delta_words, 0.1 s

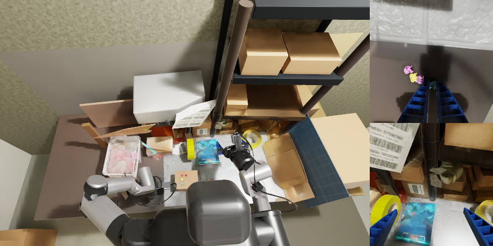R 222 1011 447, -22 55 81, 97 3 25, 102. L -204 1286 236, 0 100 0, 18 0 -98, 10. Camera 1300, -1 87 49, 100 1 0

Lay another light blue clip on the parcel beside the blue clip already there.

L right 2 up 10 near 1 tipaway 0 close 8
